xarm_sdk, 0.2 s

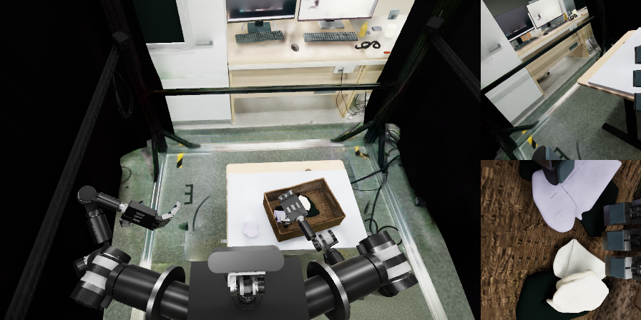R 459 -249 47, -2 -18 -98, -95 30 -3, 64, tips -109 -58 136, -123 -129 135, -99 -149 136, -74 -167 129. L 418 442 326, 93 1 -37, 1 -100 1, 114, tips -111 41 144, -161 174 130, -136 196 129, -109 215 122. Camera -166 4 1509, 57 0 -82, -3 -100 -2
right.set_servo_cartesian([458.7, -249.1, 47.1, -178.2, -10.6, -107.6])
right.set_gripper_position(474)
right.move_thumb(-109.4, -58.2, 135.8)
right.move_index(-123.1, -129.1, 135.3)
right.move_middle(-98.7, -149.2, 136.3)
right.move_ring(-74.2, -167.4, 128.5)
left.set_servo_cartesian([418.0, 442.1, 325.6, 178.5, -68.1, 1.9])
left.set_gripper_position(850)
left.move_thumb(-111.5, 41.4, 144.1)
left.move_index(-160.8, 174.3, 129.8)
left.move_middle(-135.8, 196.4, 129.2)
left.move_ring(-108.9, 215.0, 121.8)

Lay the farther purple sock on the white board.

right.set_servo_cartesian([459.0, -249.3, 38.4, -178.3, -11.0, -107.7])
right.set_gripper_position(468)
right.move_thumb(-109.4, -58.6, 135.6)
right.move_index(-123.4, -129.6, 135.2)
right.move_middle(-99.3, -149.9, 136.3)
right.move_ring(-74.7, -168.1, 128.5)
left.set_servo_cartesian([418.0, 442.1, 325.6, 178.3, -68.1, 2.2])
left.move_thumb(-111.6, 41.5, 144.1)
left.move_index(-160.4, 173.9, 130.1)
left.move_middle(-135.3, 195.8, 129.5)
left.move_ring(-108.7, 214.9, 121.8)
